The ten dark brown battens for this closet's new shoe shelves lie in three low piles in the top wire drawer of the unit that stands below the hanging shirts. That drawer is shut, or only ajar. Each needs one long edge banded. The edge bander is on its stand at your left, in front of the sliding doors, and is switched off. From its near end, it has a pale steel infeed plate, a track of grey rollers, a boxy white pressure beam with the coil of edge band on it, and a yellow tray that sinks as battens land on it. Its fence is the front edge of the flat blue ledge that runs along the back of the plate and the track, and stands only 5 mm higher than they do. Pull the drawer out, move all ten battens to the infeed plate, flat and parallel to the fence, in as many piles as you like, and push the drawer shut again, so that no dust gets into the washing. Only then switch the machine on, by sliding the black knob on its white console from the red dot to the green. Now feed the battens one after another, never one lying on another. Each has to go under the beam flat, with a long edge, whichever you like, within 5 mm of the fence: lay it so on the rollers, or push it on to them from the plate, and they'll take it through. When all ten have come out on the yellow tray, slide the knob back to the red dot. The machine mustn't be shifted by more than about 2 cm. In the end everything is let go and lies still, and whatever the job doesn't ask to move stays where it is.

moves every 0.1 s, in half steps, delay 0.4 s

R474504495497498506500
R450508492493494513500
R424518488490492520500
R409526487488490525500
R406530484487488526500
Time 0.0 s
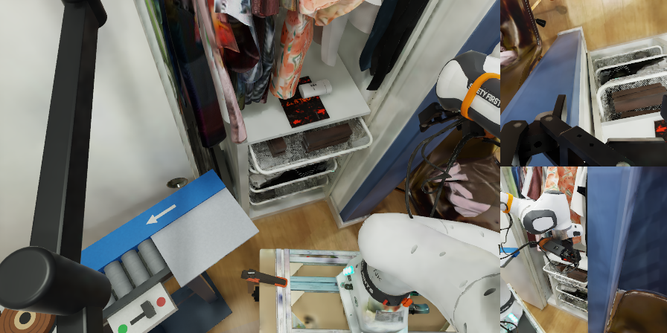C563 R621675369499599511400500493089e586572253

R412542487486486527500
R417552489486486527500
R422558493486486527500
R428566496486486527500
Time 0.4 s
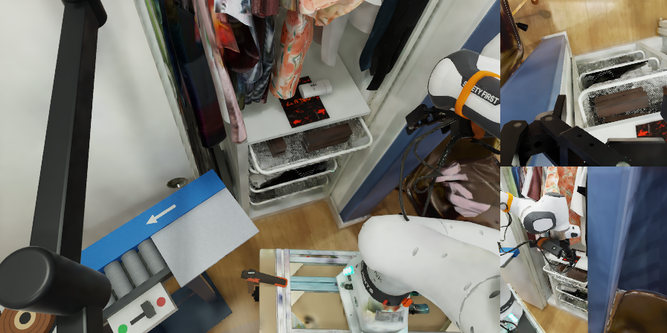C563 R611678367491599507401491491089e588572254

R431570501487488526500
R437574507490488526500
R440578510490488526500
R441580511488488525500
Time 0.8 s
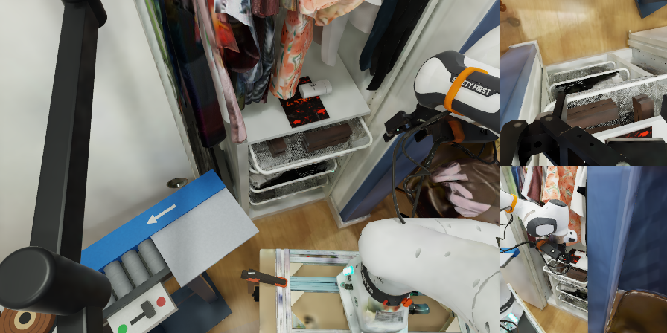C563 R598685365478597499404478486089e592570259

R444578511490488523500
R446578518492490520500
R447578528495490517500
R449578532496490516500
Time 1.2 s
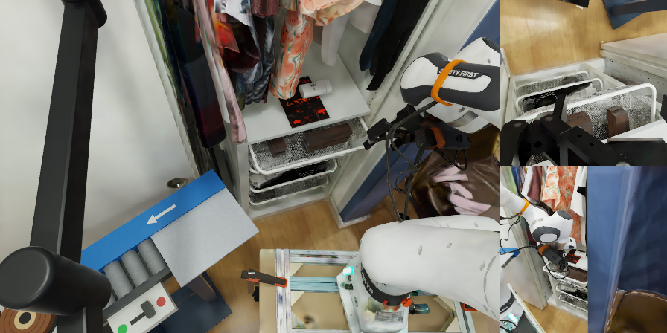C563 R585697364463592491409462482089e596567273

R452578537502490513500
R454580542506490511500
R454580544509492508500
R455580549514492505500
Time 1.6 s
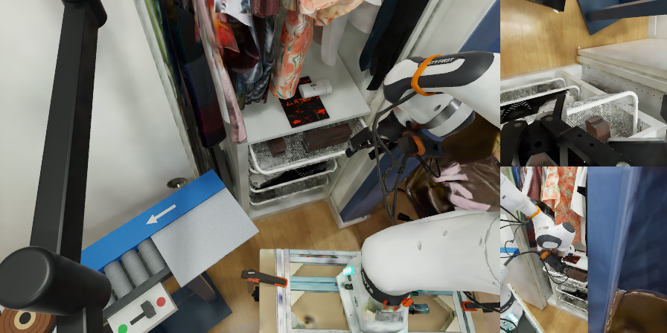C563 R575707364453587485415451481089e594566290

R453580554519492503500
R451580556520494502500
R451580559524494498500
R454578561527496497500
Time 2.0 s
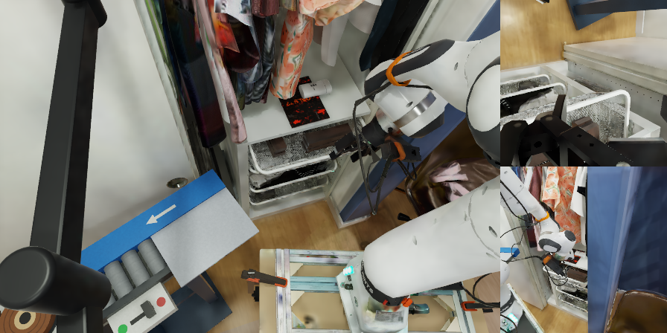C563 R566717368447584487419446477089e587568306

R459572560527496495500
R470556551522496496500
R476548546521498495500
R482540543518498495500
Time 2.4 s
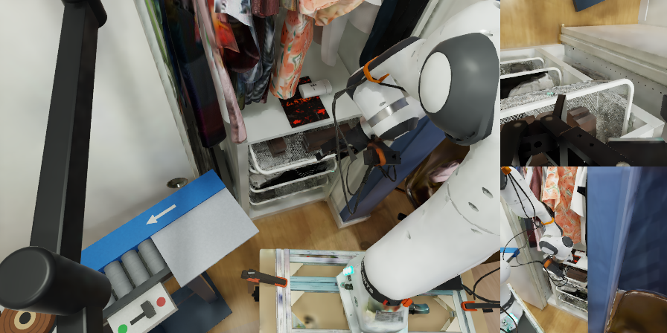C563 R559726374446584495421447471089e580571317

R483534539517498496500
R486530536515498495500
R487528532513498495500
R490524529513498495500
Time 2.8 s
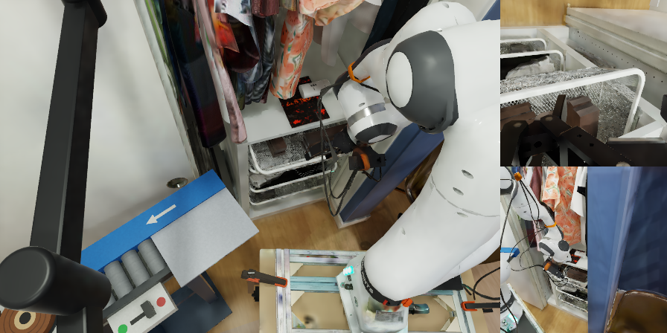C563 R553734379446584503420450465089e574576325

R490522526510500495500
R491520524510500495500
R491520524510500495500
R494518521510498495500
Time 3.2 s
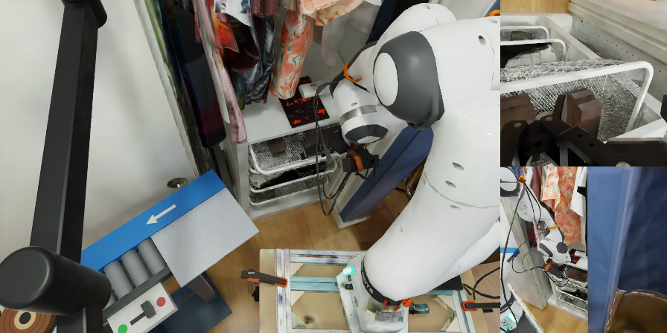C563 R550738383446584508420453462089e571579329

R497514519507498495500
R499510516505498494500
R502508515504498496500
R501506514504500496500
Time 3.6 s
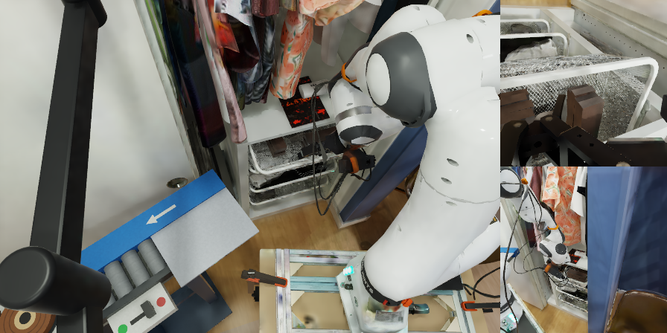C563 R549740385446584511420454461089e569580331

R502506513504500496500
R502504510
R500504506
hold
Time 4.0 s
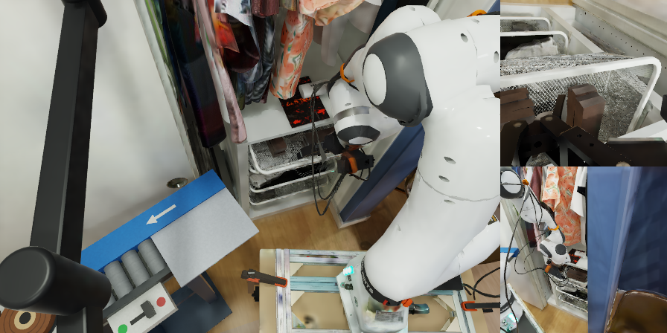C563 R549741385447584511420455460089e569581332

hold
hold
hold
hold
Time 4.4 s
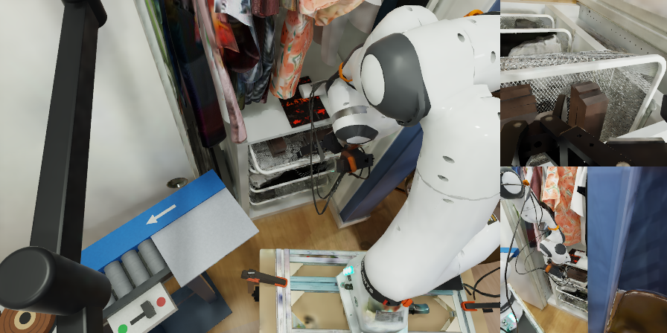C563 R549741387448584513420456460089e568581332

R499512504
R498524509
R496538513
R495546517
R495546517
R495542514
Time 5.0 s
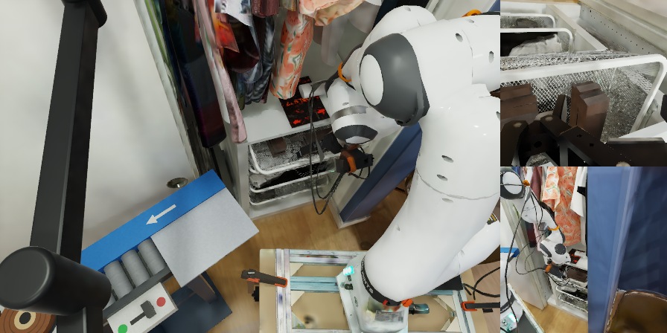C563 R549742387448585513419457460089e568582333

R493536513
R495532512
R495528512
R495528512
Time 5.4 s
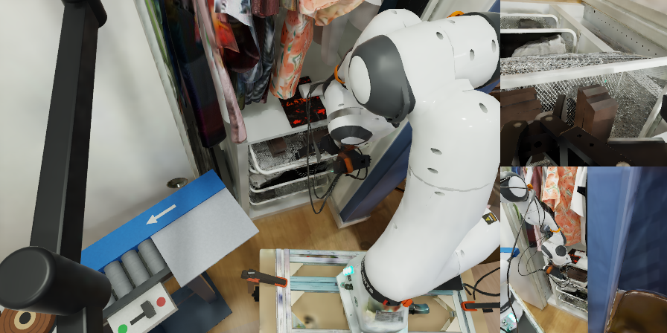C563 R548748389450585513419458460089e565586338

R495524506502500507500
R494524503502500507500
R497522500502500507500
R499520499500500506500
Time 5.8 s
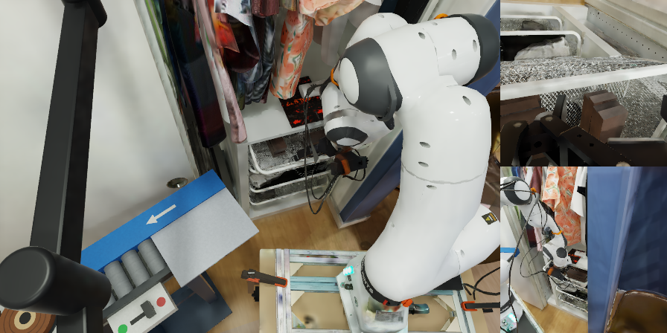C563 R548752390451586513418459460089e563590341

R498514496499500507500
R498508496499500507500
R497504494499500507500
R497502494499500507500
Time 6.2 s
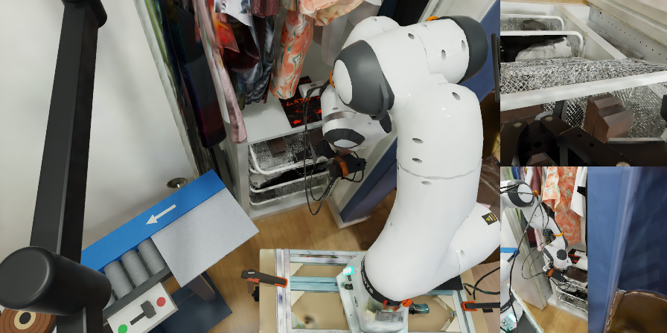C563 R548756390451586513418459459089e562593343

R499498486496500504500
R503496479493502502500
R506494470490502499500
R507492463489502498500
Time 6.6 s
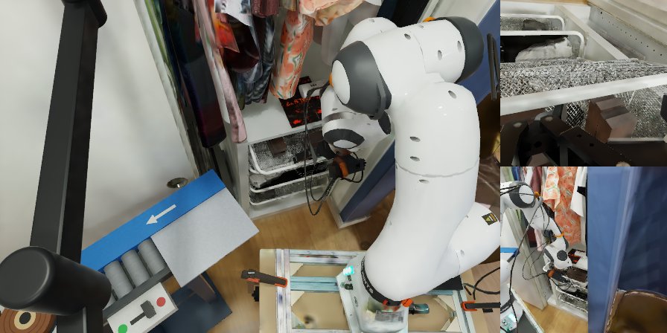C563 R548757390450586513419459459089e562594344

R512494449486502492500
R516494438482504487500
R521496421479504478500
R523496410479504473500
R527498394477506468500
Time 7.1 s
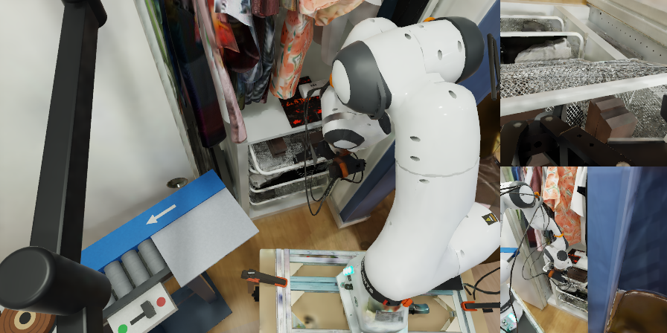C563 R548757390450586513418459459089e562594344

R529498383477506466500
R529496383476506467500
R530492381479506475500
R532488383482504484500
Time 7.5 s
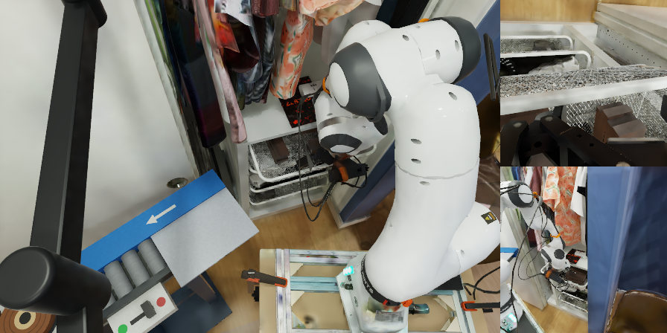C563 R551759381461592507413466464089e559593342

R534484390485504489500
R535482394490506493500
R535480397491506495500
R531480404494502497500
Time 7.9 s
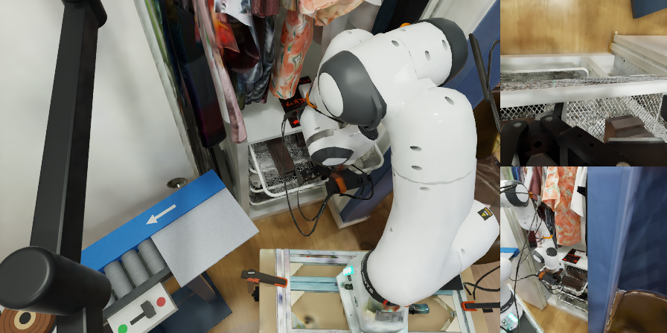C563 R554761368473596499409475467089e555592340

R529480412494500497500
R519452441
R509426467
R503406506501502499500
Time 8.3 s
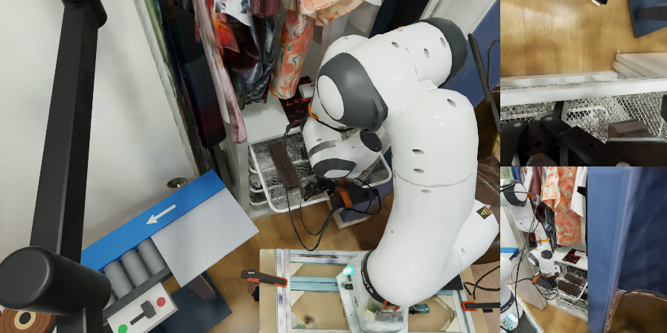C563 R559762355477597495408476470089e555591338

R500392533504504496500
R498398558505504491500
R500410571508504488500
R503424573508506486500
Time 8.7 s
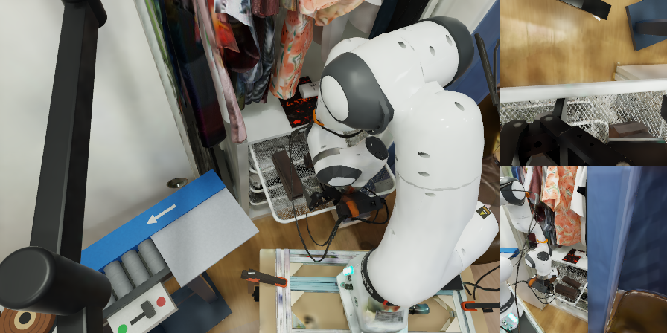C563 R562759347479597492408477469089e556588335

R507436572508506486500
R511442567506506484500
R510448560505506486500
R507458542504506490500
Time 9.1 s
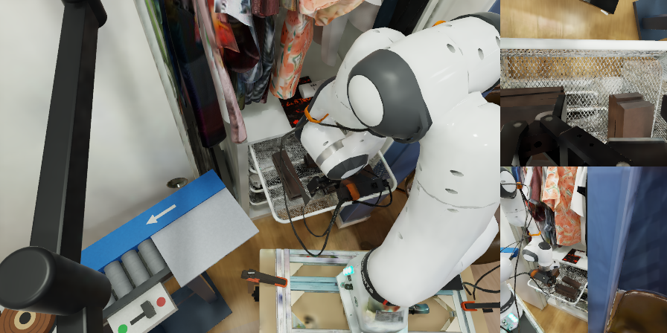C563 R562747357484599494407483467089e562579326

R503464532502506491500
R501470528501506493500
R498474526501506493500
R497476521498506496500
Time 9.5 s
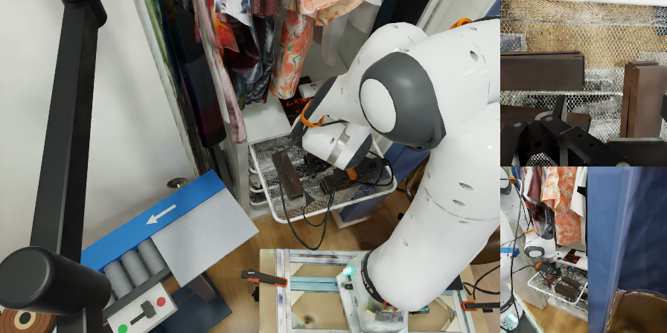C563 R563740369492600497406492467089e564576321

R496478516499506499500
R495482512499506499500
R495482509496506499500
R495484506496506499500
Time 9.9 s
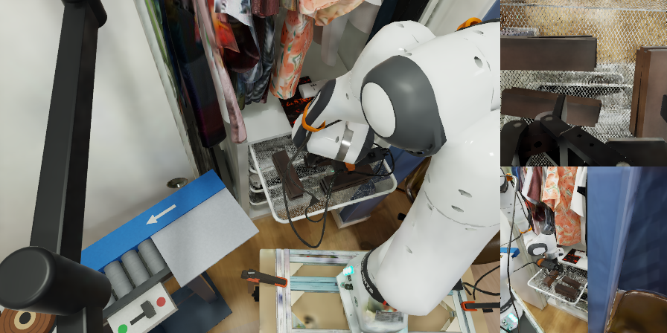C563 R564737375498600500406498467089e564575319

R495484506496506499500
R494486503494506500500
R494490497494504500500
R495492493493504502500
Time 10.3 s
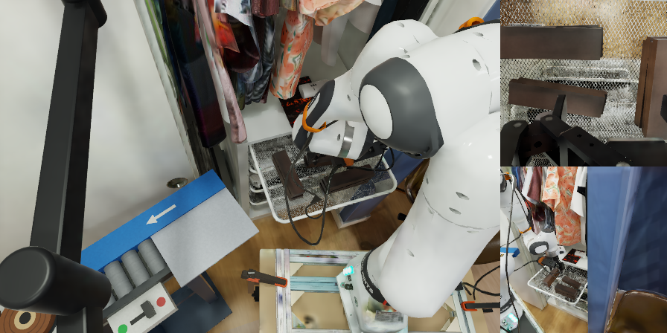C563 R565735379500600502405501467089e563574318

R497492492493504502500
R498494490494504503500
R498494490496506502500
R495494490496504502500
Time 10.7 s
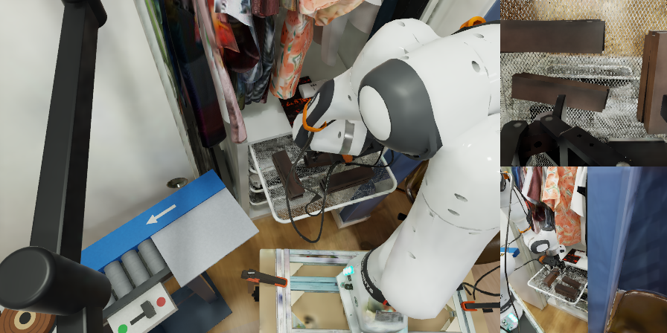C563 R564734381501600503405502467089e563574318

R495494493
R494494495
R497496497
hold
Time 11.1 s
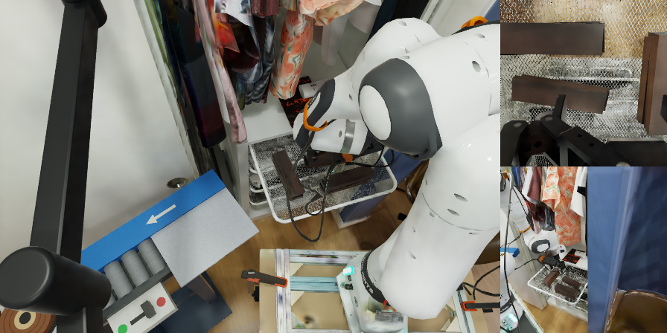C563 R565734380501600501405501469089e563574317

hold
R503502497
R503502497
R503502497
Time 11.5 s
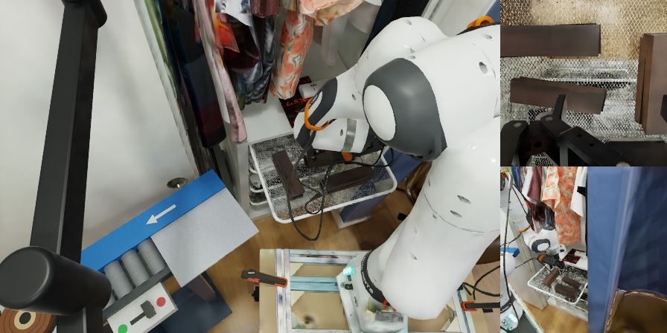C563 R564733380500600500405500469089e564574317

R503502497
hold
hold
hold
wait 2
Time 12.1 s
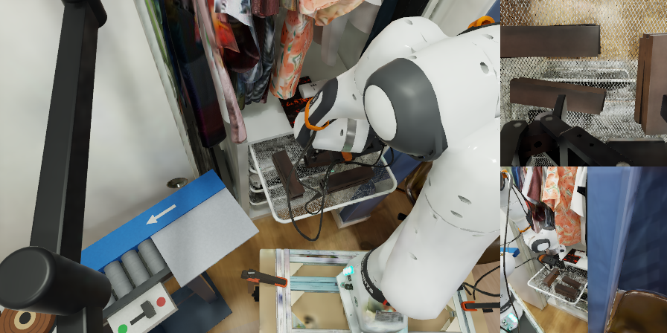C563 R564733380500600500405500470089e564574317

R484514499500498500479
R467530497500498500479
R447550495501496499483
R438566500501496499492
R441572505503494497500
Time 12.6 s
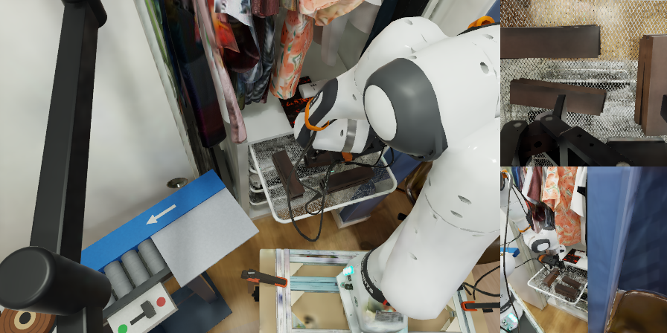C563 R564734379500600500405500469086e564574317

R442580509503492497500
R445580512503492497500
R450576513503494497500
R462562514
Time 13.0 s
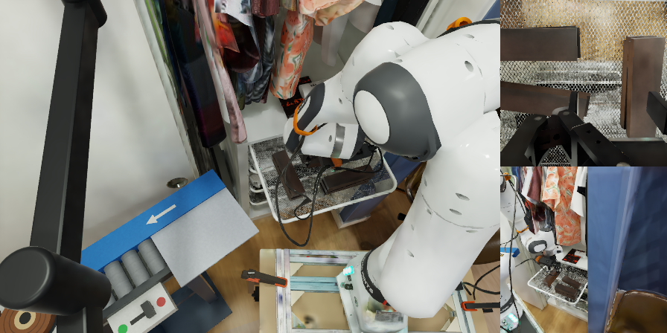C563 R554739376499600499405498469068e559577320

R468554514
R472548512501496499500
R474542514
R475540512
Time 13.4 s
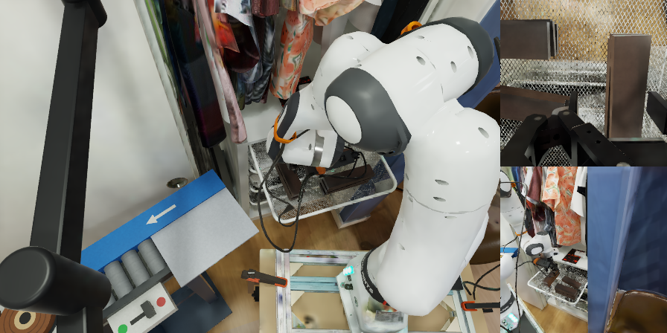C563 R546747375500600499406499466068e552582325

R479536511
R481534509
R483532509
R483532509
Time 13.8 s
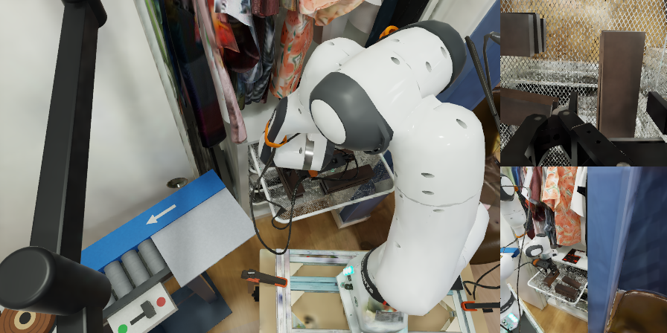C563 R543751376500600499407500464068e549586327

R482530508503500500500
R486528509
R490524507
R493520507
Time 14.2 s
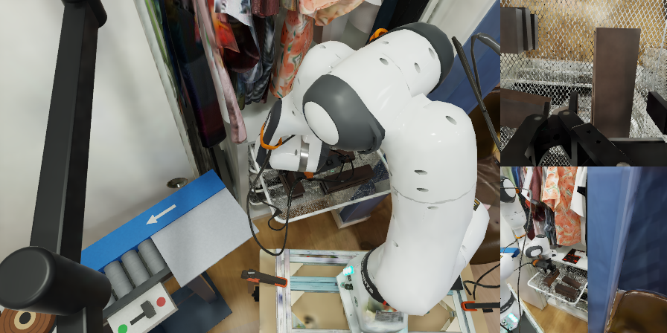C563 R540754376501600499407500463068e547588329

R495518509
R495516509
R495516509
R497516506
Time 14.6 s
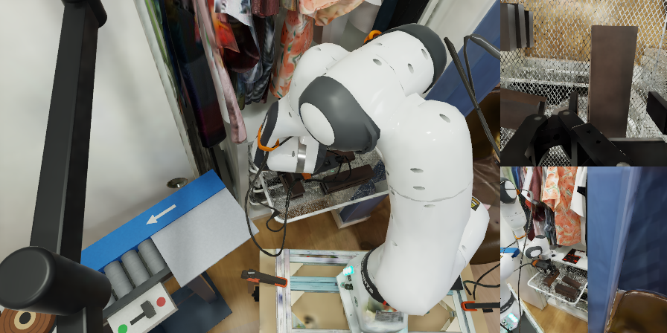C563 R539755376501600499407500463068e546589329

R499512504
R500508503
hold
hold
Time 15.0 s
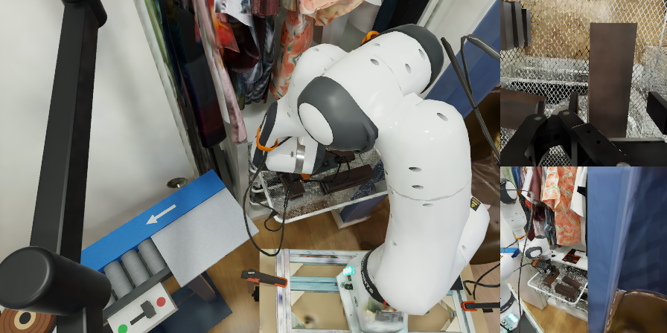C563 R539756376501600500407500464068e545590330

R500496500
R500494500
R500496497
R500496497
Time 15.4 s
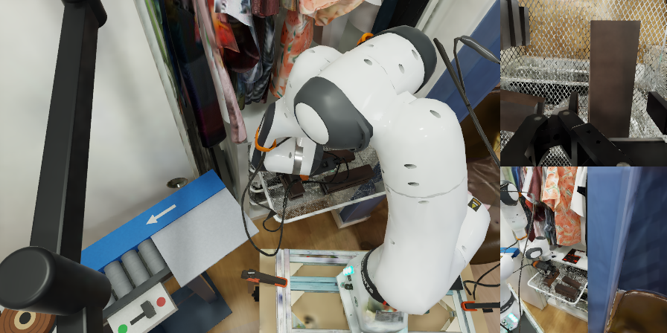C563 R539758377501600500407501464068e544592331

R500496497
R500496497
R500496497
R500496497
R500510497
R499526499
R501542499
R504556501
R504566504
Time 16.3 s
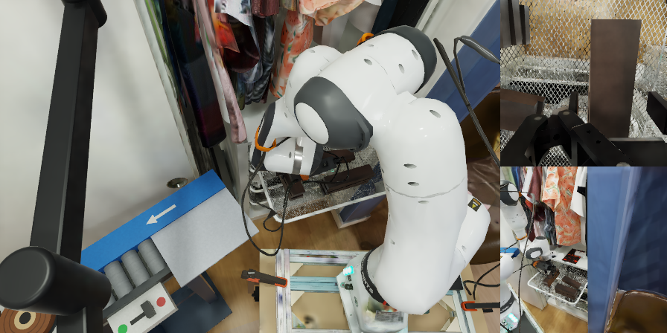C563 R538758377501600500407501464068e545592332

R502570507
R499556507
R499542507
R499526507
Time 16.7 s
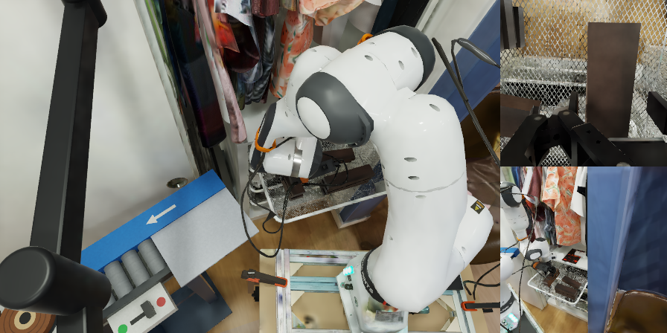C563 R538762376500600500407500464068e545595335

R497518506
R497514506
R499512504
R500512503500500500460
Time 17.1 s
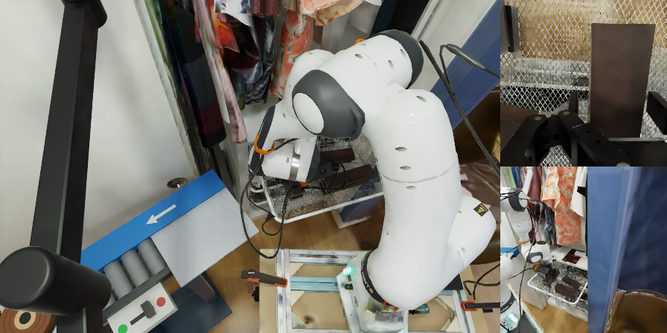C563 R539767376500600500407500464068e545599340

R501510501500500500460
R501508501500500500460
R501504501500500500460
R500500500500500500460
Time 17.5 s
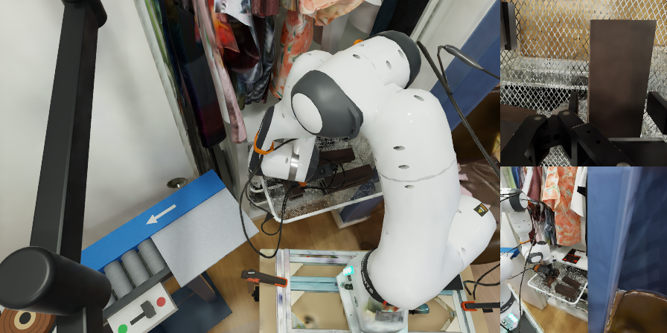C563 R538768376500600500407500464065e545600340

R500500500500500500460
R500500500500500500460
hold
hold
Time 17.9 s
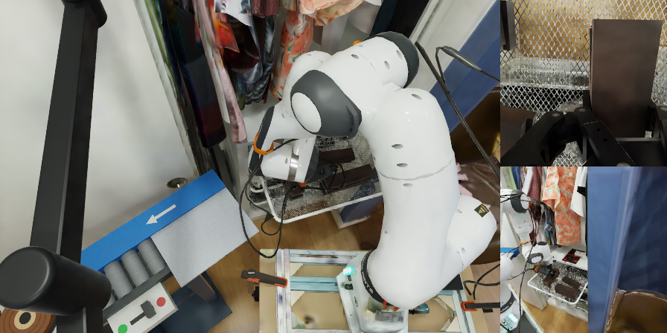C563 R538769377500600500407500464046e545601341

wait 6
R500484500
R500468500
R503442494
R504416490
R498390476497498503490
R491372462493496507490
R474356443488490516490
R460344431484484523490
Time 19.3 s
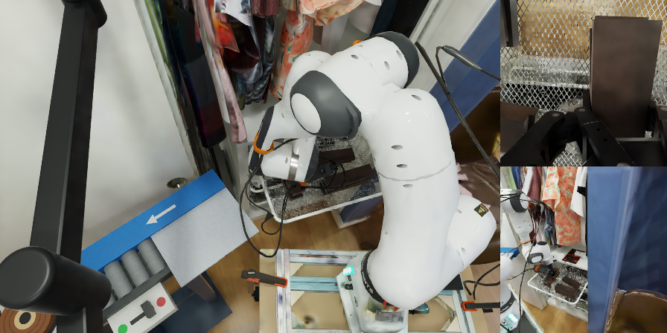C563 R539767378501600501407501463046e545599338

R471376438487488520490
R475388439487486520490
R480402439485482519490
R491428448486486515490
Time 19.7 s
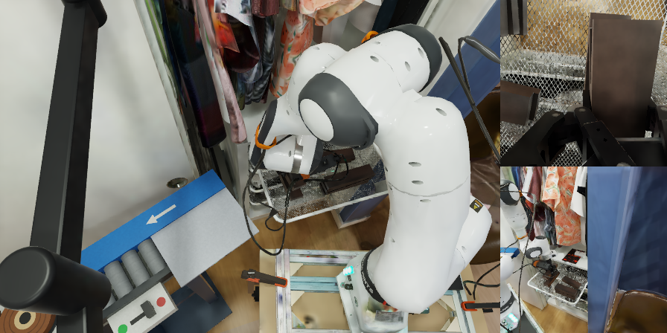C563 R535752376496600499409496458046e548588329

R498448460491490510490
R506466467493494505490
R506478470494496503490
R504482472493496502490
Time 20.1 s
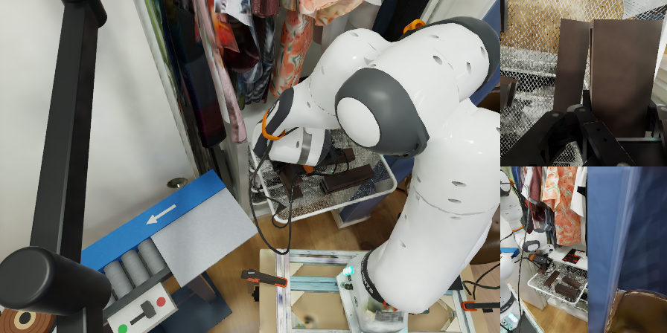C563 R530741372488599495412487453046e556579322

R505482474493496502490
R503482479
R504484487
R503488494
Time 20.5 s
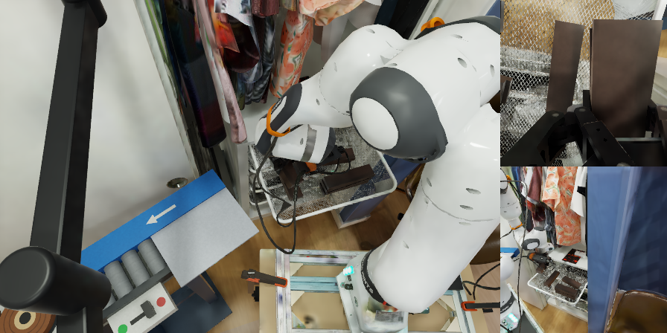C563 R530738370485599494414484452046e559576319

R503494500
hold
R500504503
R499506501
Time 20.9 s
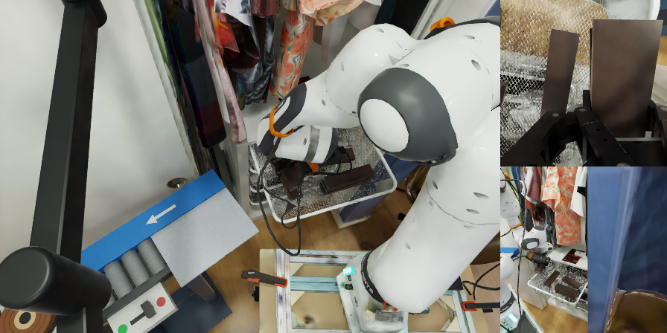C563 R530736367485598491415482450046e561575317

R499506501
R499506501
R499506501
R499506501
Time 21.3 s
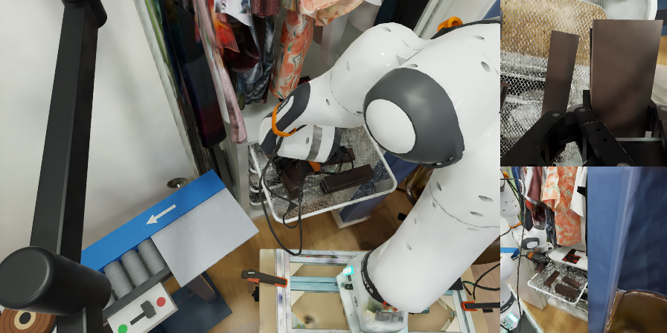C563 R530735367484598491415482450046e562574316

R499506501
R499506501
R497504503
R497502503
R496500504
R497500506
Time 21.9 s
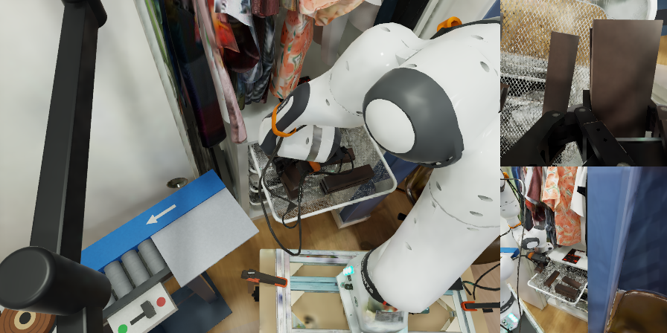C563 R531735367484598491415482451046e562574316

R497500506
R499500504
hold
hold
hold
